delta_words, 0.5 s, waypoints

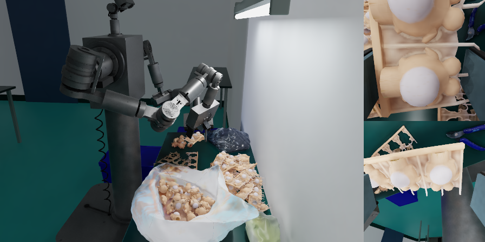R 59 467 1144, -28 90 33, -64 8 -76, 76. L 88 563 1274, 0 62 -78, -99 13 10, 57. Camera 715, 0 34 94, 100 0 0

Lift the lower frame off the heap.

R left 11 up 5 near 8 tipaway 18 cw 37 tipleft 13 close 1 L right 3 up 2 away 11 tipnear 1 tipleft 2 close 41
